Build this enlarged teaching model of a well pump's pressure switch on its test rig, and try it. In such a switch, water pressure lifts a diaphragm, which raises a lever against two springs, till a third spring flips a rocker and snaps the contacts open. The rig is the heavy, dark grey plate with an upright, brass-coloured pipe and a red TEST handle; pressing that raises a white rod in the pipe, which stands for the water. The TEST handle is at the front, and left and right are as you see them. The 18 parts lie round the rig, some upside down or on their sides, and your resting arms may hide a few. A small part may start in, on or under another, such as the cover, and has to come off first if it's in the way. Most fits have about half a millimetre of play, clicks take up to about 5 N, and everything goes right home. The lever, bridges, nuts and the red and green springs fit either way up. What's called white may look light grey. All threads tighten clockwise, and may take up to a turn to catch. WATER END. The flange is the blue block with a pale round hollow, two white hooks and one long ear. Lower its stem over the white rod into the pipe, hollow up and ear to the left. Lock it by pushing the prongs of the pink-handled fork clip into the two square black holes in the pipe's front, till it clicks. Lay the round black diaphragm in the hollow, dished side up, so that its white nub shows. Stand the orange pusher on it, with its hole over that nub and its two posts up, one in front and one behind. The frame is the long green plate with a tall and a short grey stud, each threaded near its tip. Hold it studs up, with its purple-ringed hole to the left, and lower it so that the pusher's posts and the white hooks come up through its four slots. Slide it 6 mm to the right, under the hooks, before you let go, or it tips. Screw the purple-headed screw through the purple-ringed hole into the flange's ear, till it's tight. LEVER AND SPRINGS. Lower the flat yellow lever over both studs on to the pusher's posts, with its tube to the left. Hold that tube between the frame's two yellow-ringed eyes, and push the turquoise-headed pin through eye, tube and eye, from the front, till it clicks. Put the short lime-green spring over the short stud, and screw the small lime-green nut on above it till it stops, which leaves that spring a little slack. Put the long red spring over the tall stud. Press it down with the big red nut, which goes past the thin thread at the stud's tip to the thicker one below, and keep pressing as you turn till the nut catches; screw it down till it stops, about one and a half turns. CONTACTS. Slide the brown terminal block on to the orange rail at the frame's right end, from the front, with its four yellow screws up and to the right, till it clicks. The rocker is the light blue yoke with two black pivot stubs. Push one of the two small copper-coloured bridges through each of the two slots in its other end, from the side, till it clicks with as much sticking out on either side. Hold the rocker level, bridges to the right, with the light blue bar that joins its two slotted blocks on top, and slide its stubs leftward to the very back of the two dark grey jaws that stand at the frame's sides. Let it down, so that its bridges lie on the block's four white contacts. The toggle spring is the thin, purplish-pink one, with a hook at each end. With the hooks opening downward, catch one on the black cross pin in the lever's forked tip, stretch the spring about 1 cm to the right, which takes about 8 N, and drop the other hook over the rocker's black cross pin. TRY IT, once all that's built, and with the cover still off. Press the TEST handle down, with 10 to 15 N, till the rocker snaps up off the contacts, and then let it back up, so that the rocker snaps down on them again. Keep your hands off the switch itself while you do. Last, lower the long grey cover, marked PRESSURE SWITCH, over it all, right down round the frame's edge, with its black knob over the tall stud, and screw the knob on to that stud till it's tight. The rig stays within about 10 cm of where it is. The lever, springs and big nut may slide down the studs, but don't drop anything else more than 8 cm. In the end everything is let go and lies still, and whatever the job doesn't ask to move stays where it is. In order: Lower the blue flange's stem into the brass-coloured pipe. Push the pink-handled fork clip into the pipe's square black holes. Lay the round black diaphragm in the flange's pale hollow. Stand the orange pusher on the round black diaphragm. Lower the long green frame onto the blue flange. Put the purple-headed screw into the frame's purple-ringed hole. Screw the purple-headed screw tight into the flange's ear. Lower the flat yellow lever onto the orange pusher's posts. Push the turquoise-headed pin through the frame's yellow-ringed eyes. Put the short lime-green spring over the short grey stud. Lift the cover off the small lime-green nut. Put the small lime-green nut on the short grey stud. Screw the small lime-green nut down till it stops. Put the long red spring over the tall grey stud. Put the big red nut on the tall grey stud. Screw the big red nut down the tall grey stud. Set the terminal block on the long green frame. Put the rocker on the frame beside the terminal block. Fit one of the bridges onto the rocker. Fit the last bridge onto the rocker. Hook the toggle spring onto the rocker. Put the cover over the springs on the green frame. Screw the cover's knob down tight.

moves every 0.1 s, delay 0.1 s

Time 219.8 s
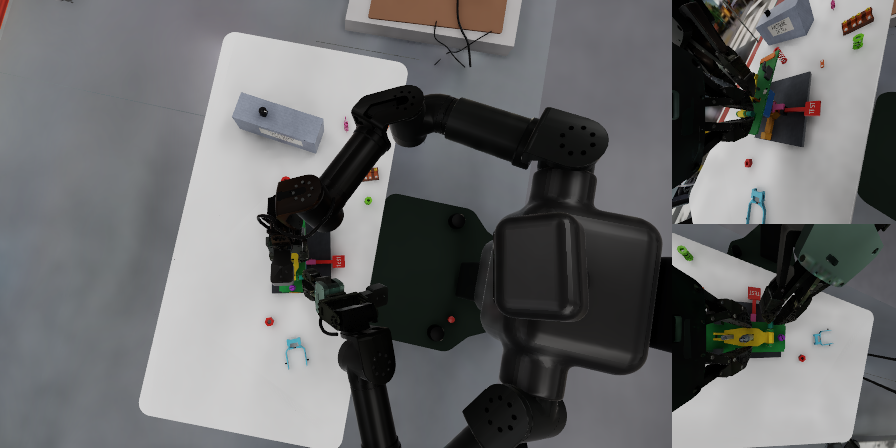C584 R472770255500594466400499496037e537698326 L478768244451582528501533406012e536711143

L492496499
L493496499
L494496499
L494496499
L494496499
L494496499
L494496499
L494496499
L494496499
L494496499500499502514
L494496499500499502506
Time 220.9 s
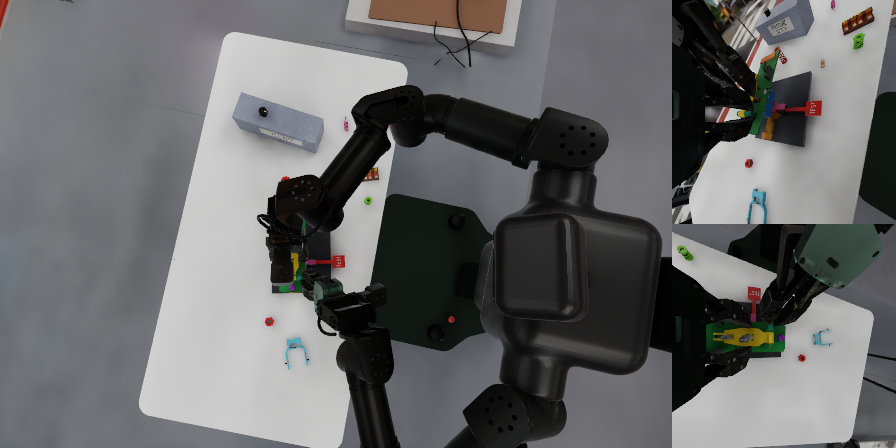C584 R472770255500594466400499496037e537698326 L478768244451583528501533406013e536711143

L494497499
hold
hold
hold
L506488495501499500500
L513476490502498499500
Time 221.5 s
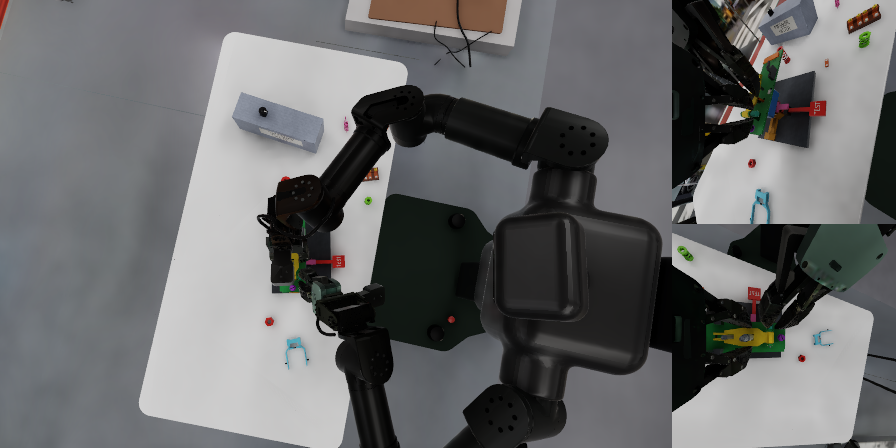C584 R472770255500594466400499496037e537698326 L476766243450582528502534406018e536711142

L508483489508494498500
L499494490512490498500
L498501488512488496500
L498501490513489496500
L497500489513489496500
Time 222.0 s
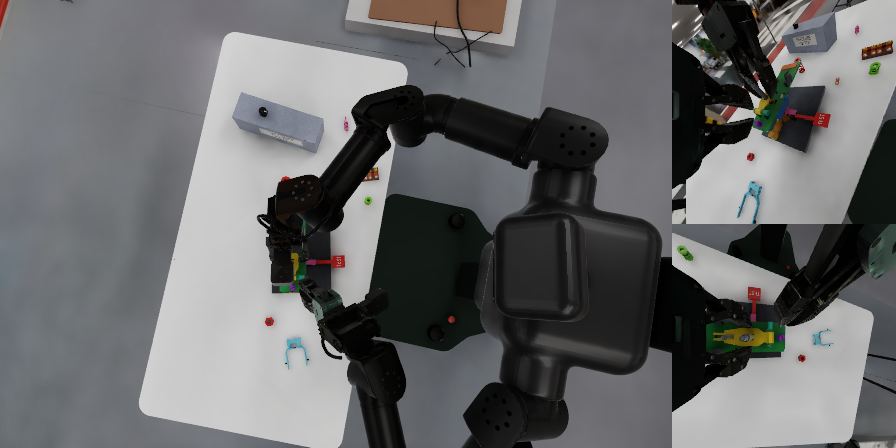C584 R472770255500594466400499496037e537698326 L476760238447578535518550415018e542707135

L498501488513489495500
L497500489513489495500
L497500488513489495500
L497499489514490494500
L497500489513490494500
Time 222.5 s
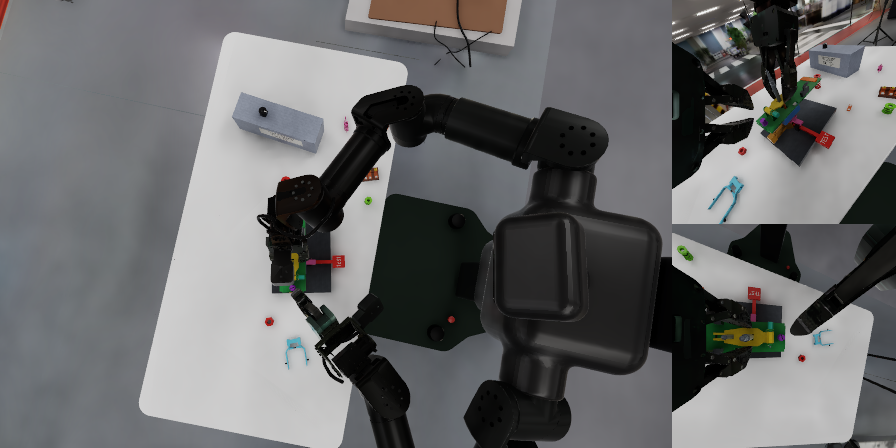C584 R472770255500594466400499496037e537698326 L474759233445572543538567436018e549703129

L498500493507494497500
L500501495506496497500
L499500494509494496500
L498500492508493496500
L499500493508494496500
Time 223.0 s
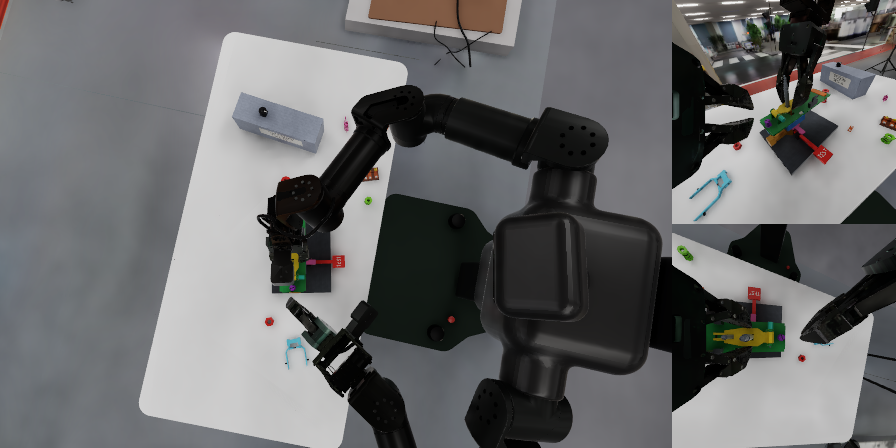C584 R472770255500594466400499496037e537698326 L472758229444568548550574455018e552699126

L499499494508495496500
L498500493507495496500
L498500494506496498500
L499501496502498499500
L501503498e503503500
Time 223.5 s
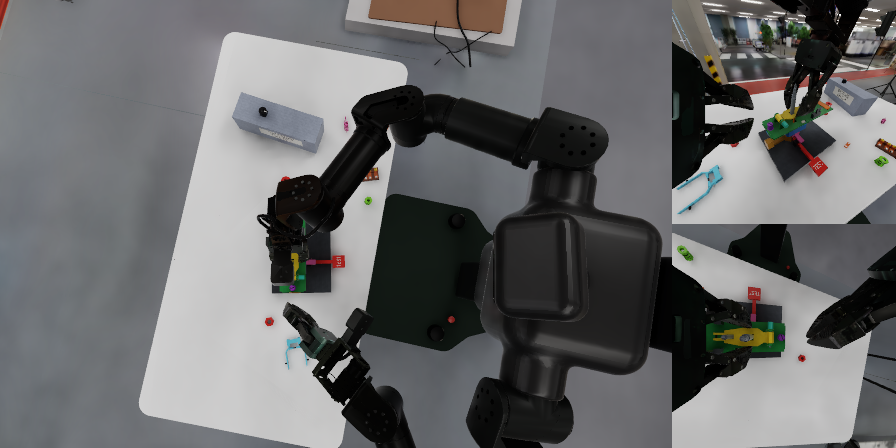C584 R472770255500594466400499496037e537698326 L471757226443564552557576469018e554696124

hold
L502502499
L502502500
hold
hold
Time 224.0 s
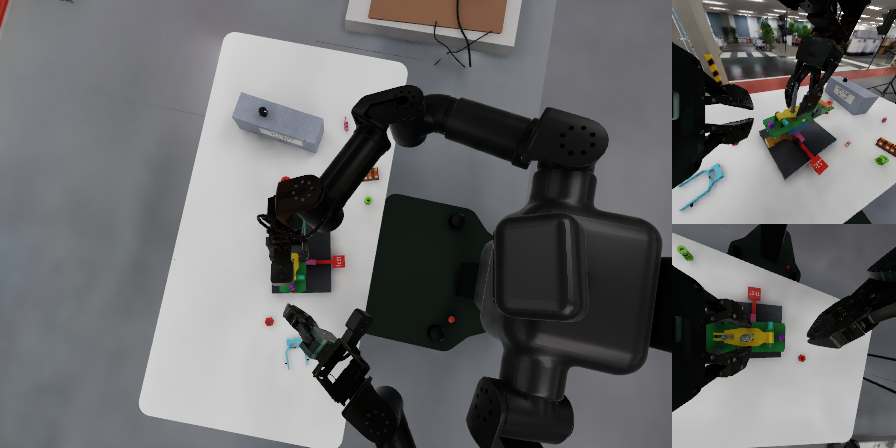C584 R472770255500594466400499496037e537698326 L471758226444565551558575469018e555696124

hold
hold
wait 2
R500500500500500500514
R500500500500500500508
R500500500500500500506
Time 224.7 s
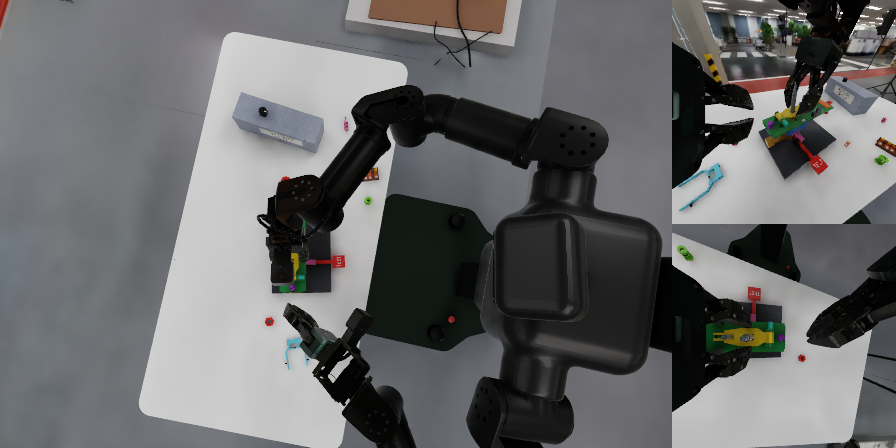C584 R472770255500594466400499496040e537698326 L471758226444565551558575469018e555696124

hold
hold
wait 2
R500482506
R501464512
R498449516
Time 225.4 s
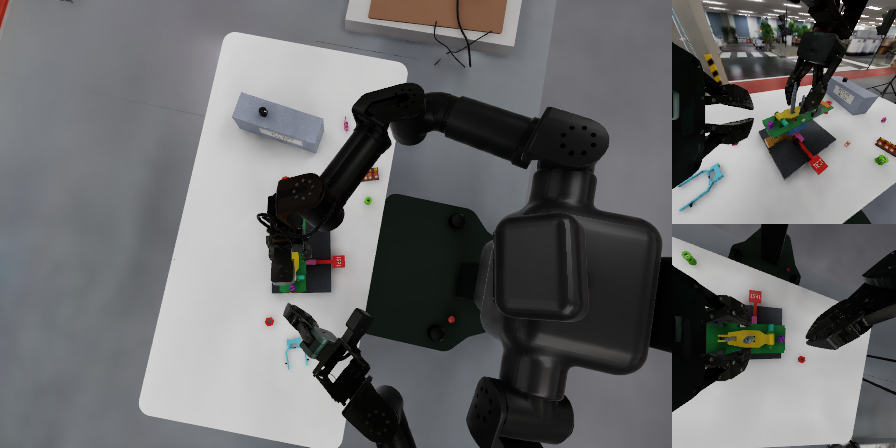C584 R473768255501594466400500496044e537697327 L471758226444565552558575469018e555696124

R500445516
R501443516
R501443517
R499466510
R498488503
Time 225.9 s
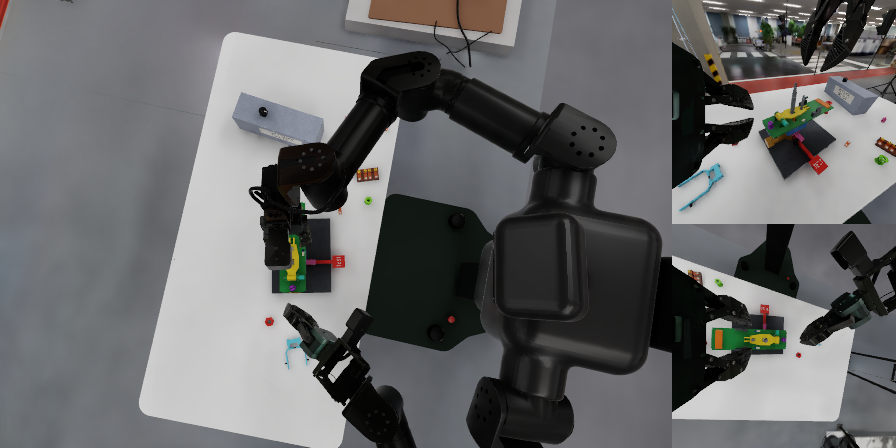C584 R474740264501594466400499496044e538683335 L471758226444565552558575469018e555696124

hold
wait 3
R501504505e502502504
R505514515499498500500e509509514
R512528527497496500500e519517526
R520539538496496499500e530523535
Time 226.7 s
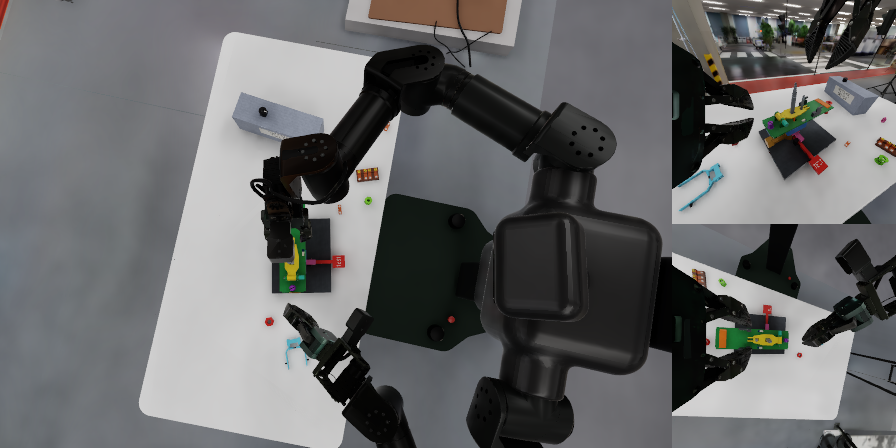C584 R475742268501593464400498493044e541684340 L471758226444565552558575469018e555696124

R531546545496495499500e540526540
R543550548496494499500e550525543
R554550547495494498500e558519541
R562545543495493498500e562512538
R567537538495493498500e562505532
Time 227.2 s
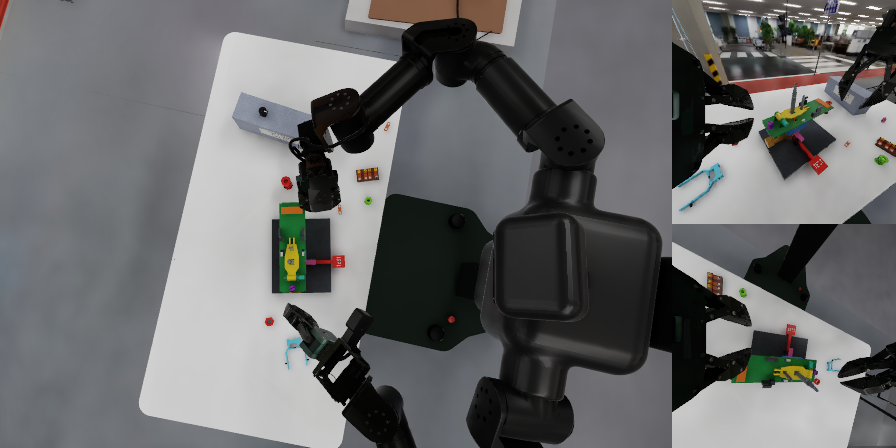C584 R495765291507590457402499482044e564695360 L471758226444565552558575469018e555696124

R567528531496494498500e558498525
R560520524497495498500e549493519
R547512515497495499500e536492512
R528506509498497499500e522495507
R510502504e508498502
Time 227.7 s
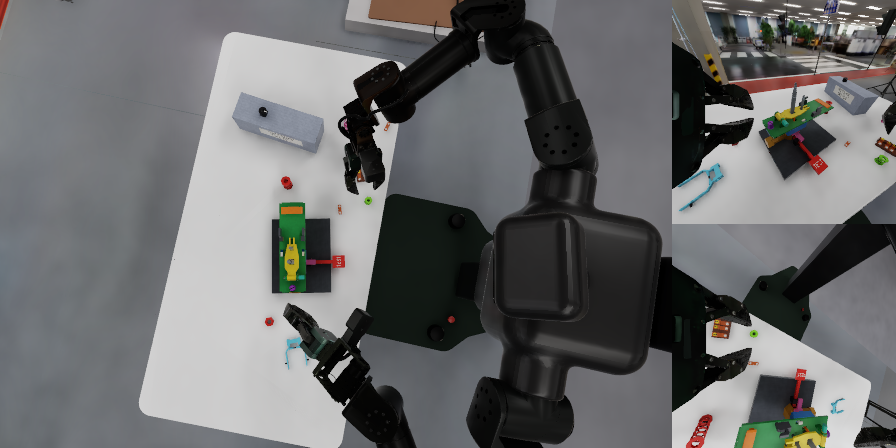C584 R524777305514587452404501472044e588694372 L471758226444565552558575469018e555696124

hold
hold
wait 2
R500510500
R500518500
R502520499
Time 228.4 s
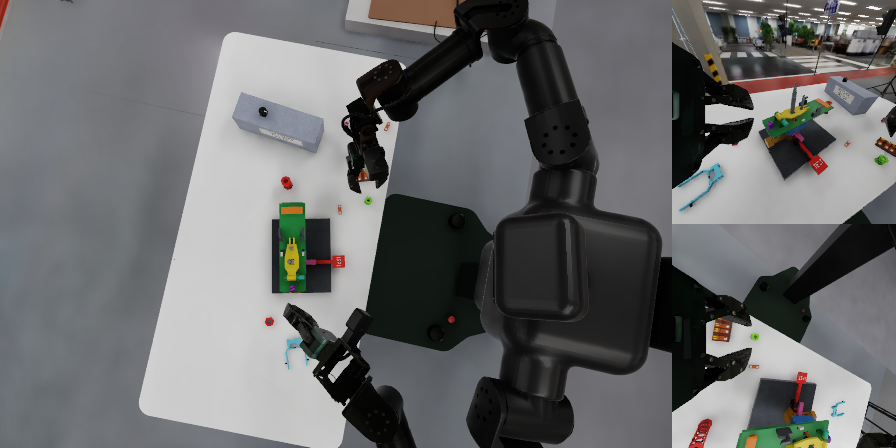C584 R525778305514587452404500472044e590694372 L471758226444565552558575469018e555696124

R501511499
R501509499
R500511499
R501511499
R501510500500501500500
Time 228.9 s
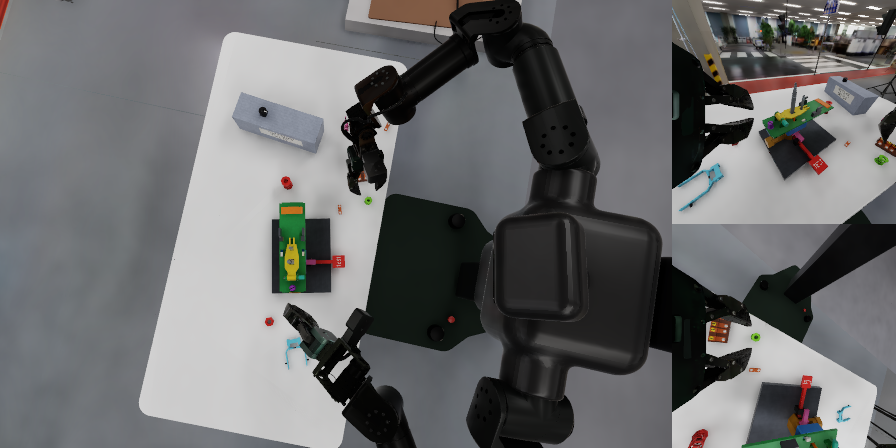C584 R525785305514587452404500472044e588696371 L471758226444565552558575469018e555696124

R501509500
R502509499
R501509499
R501506499
R501503499
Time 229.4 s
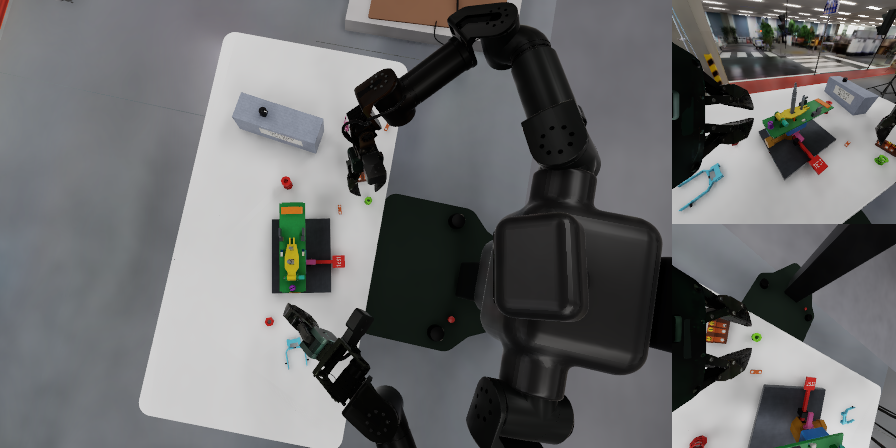C584 R525788305514587452404500473044e588698370 L471758226444565552558575469018e555696124

R500502499
R500502499
hold
R501501499
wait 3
R501507497500500501492
R501511494500500501492
R503511493500499499494
R501509495
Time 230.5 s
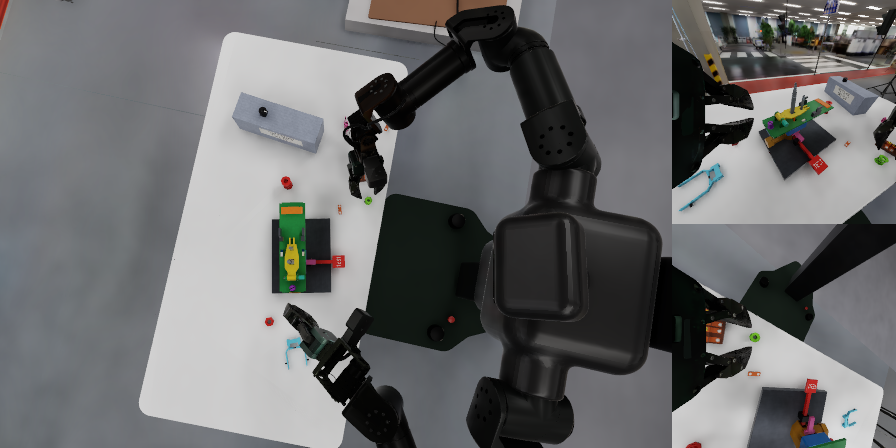C584 R526791304513587452404499473039e588699370 L471758226444565552558575469018e555696124

R501507498
R501506498
R501506497
R501506497
R501507498
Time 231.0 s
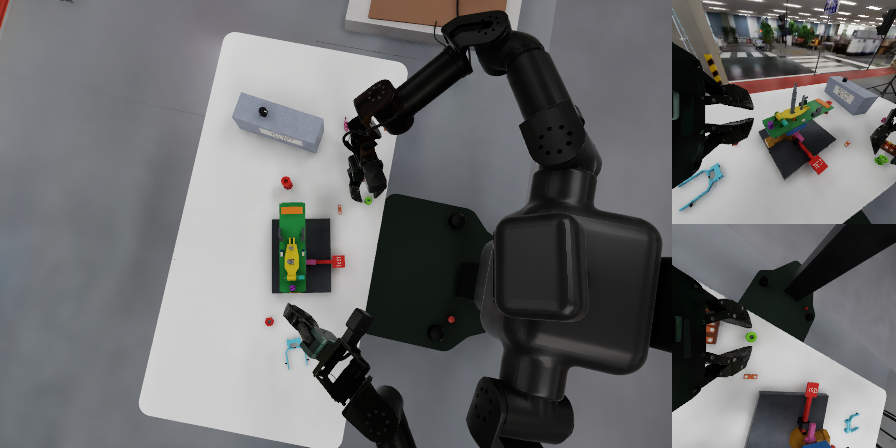C584 R526795302514587452404500472037e586701369 L471758226444565552558575469018e555696124

R501504499
hold
hold
hold
hold
R500500500500500500463
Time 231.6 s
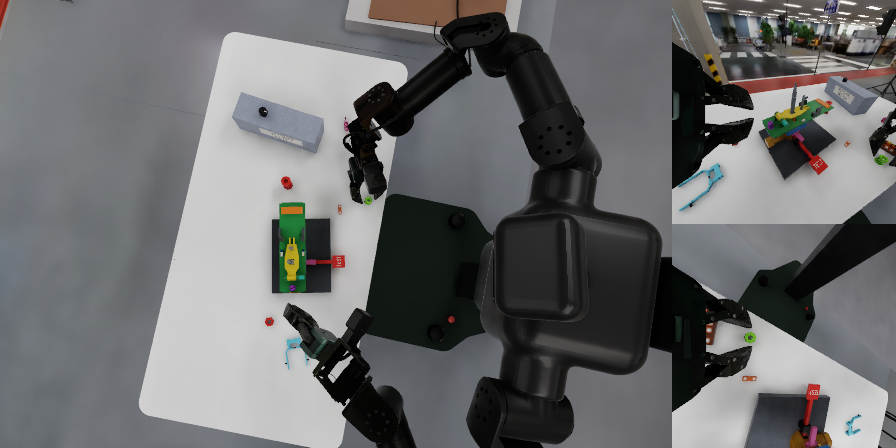C584 R527797301514587452404500472037e586702368 L471758226444565552558575469018e555696124

R500500500500500500463
R500500500500500500474
R500500500500500500481
R500500500500500500481
R500500500500500500481
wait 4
R498480499
R497461498500501500490
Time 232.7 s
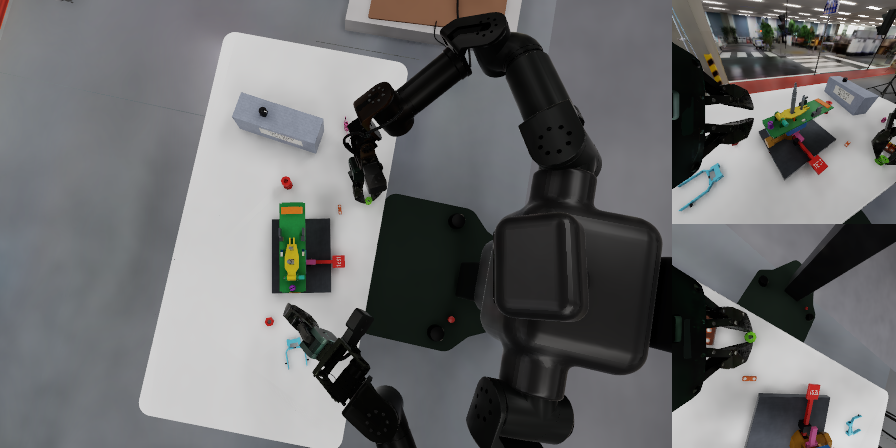C584 R527796301515587452404501472020e586701368 L471758226444565552558575469018e555696124

R488447495500502502490
R486445492500503502490
R481446488499503502490
R477448486500502501490
R471452482500502501490
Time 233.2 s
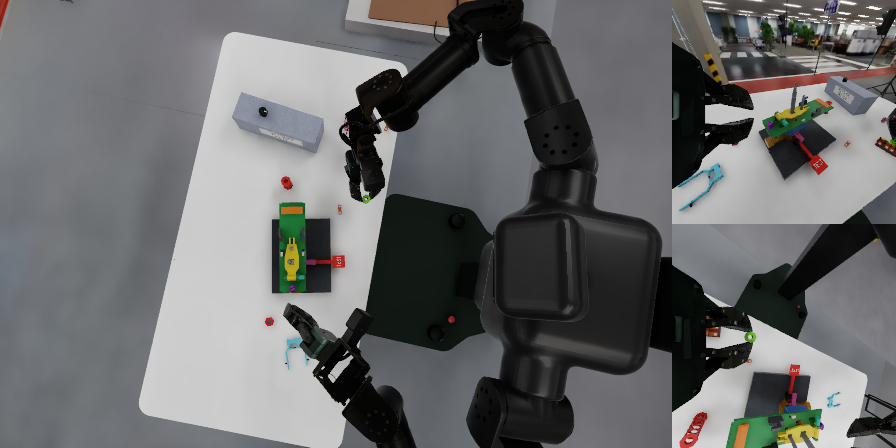C584 R523773298512587452403501477020e587694371 L471758226444565552558575469018e555696124

R466455477499503502490
R462462475500503502490
R459466473500503501490
R463476475499503501490
R467484479499503501490
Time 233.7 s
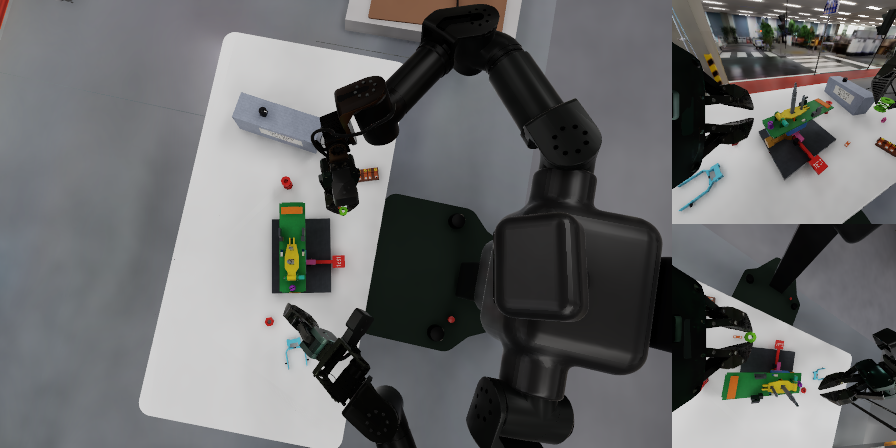C584 R504752286509587451401500483020e569693364 L471758226444565552558575469018e555696124

R470488481500503500490
R481492488
R481496488500502500490
R474498485500503500490
R469496479500503501490
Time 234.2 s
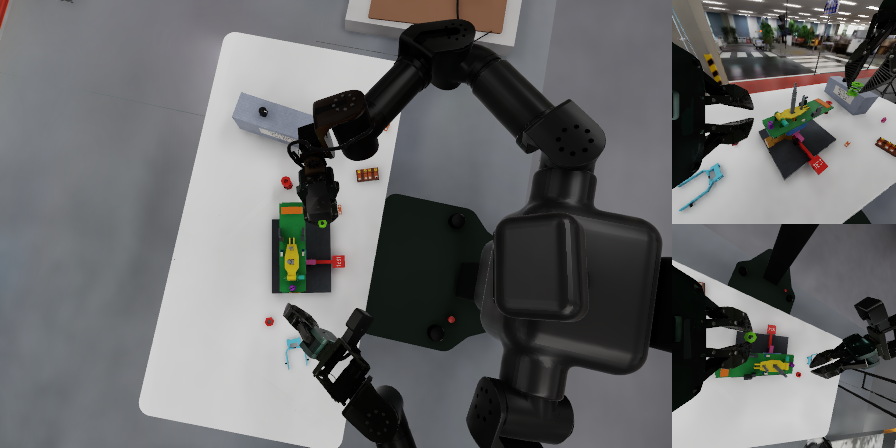C584 R492748277506587451401500488020e557694356 L471758226444565552558575469018e555696124

R480498488
R481501488500502500490
R476503486500503499490
R477502484500503500490
R481502489
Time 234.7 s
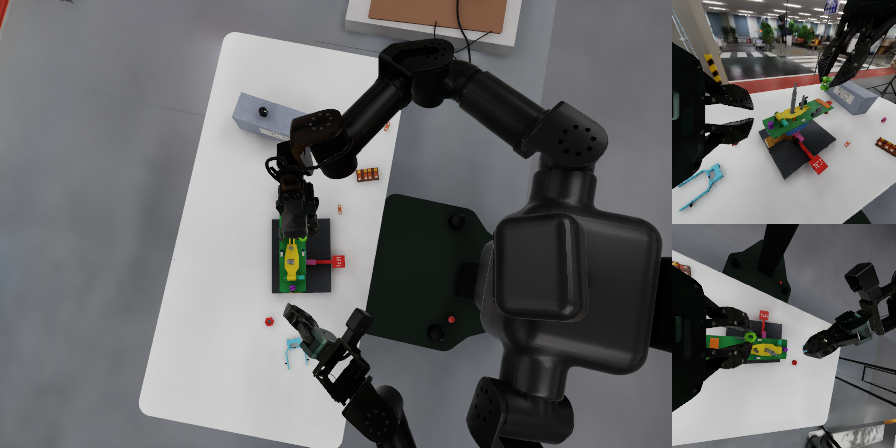C584 R480748269504587451400500492020e548694347 L471758226444565552558575469018e555696124

R489501493
R492504495500501500490
R492507495500502500490
R493508495
R495506496500501500490
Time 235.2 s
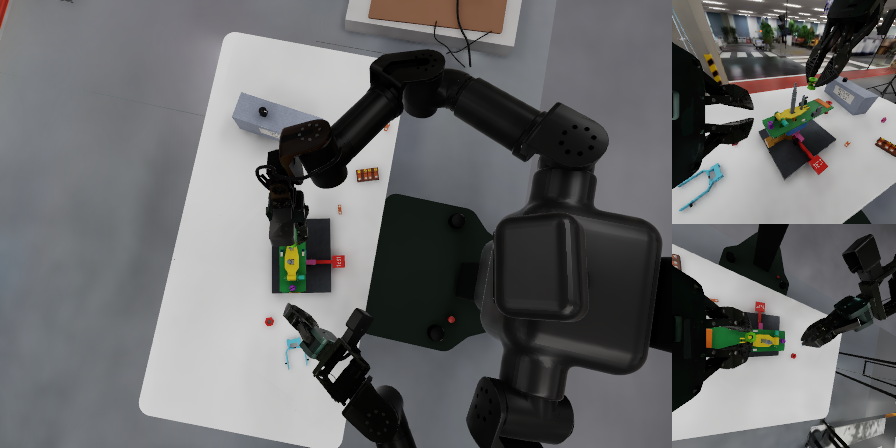C584 R474750265502587451400500495020e544694341 L471758226444565552558575469018e555696124

R495505497
R496505496500501500490
R496506496
R496505497500501499490
R497503498
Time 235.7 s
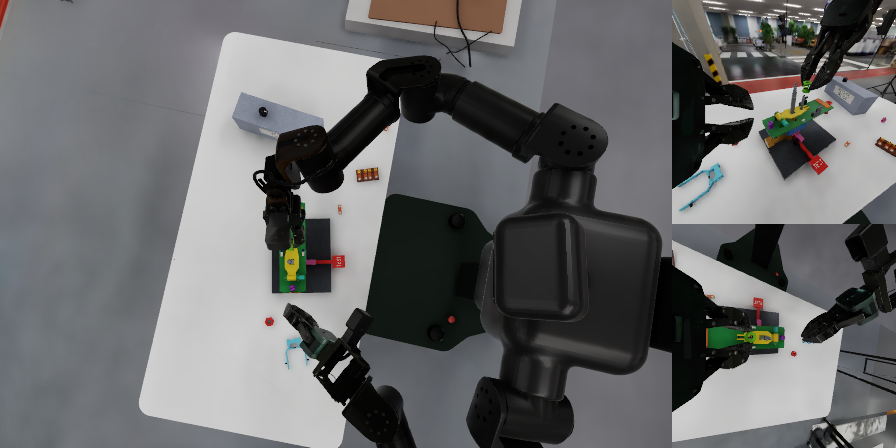C584 R472753264501587451400500497020e543695339 L471758226444565552558575469018e555696124

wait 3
R500501500
R501501500
R501504500
R501507500
R500506500
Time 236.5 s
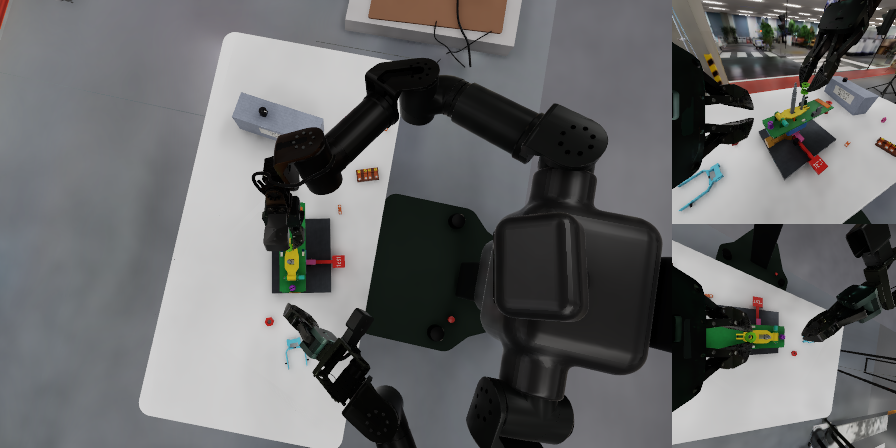C584 R472755263501587450400500497020e543696338 L471758226444565552558575469018e555696124

R500506501
R500506500
R500506500
R500506500
R500507500
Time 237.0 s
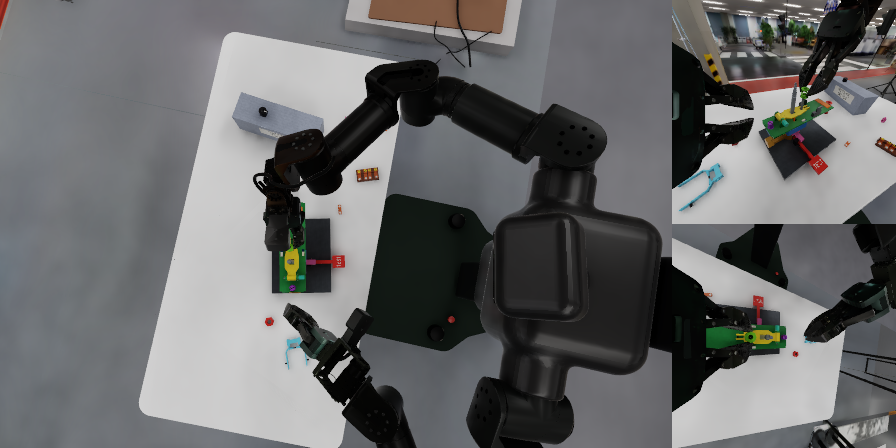C584 R472757263502587451400500497020e543697338 L471758226444565552558575469018e555696124

R500507500
R500507500
R500507500
R500506500
R500506500
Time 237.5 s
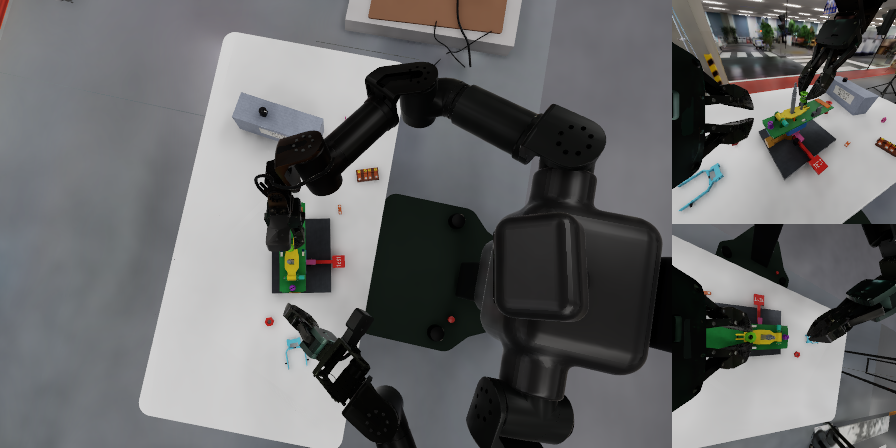C584 R472761264502587451400500497020e543699338 L471758226444565552558575469018e555696124

R500507500
R500507500
R500507500
R500507500
R500507500
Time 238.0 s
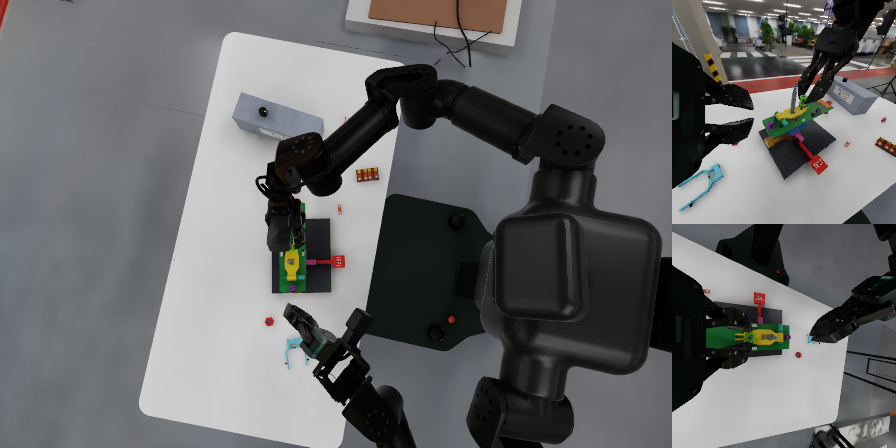C584 R472764264501587451400500497020e544700337 L471758226444565552558575469018e555696124

R500507500
R500507500
R500506500
R500504500
hold
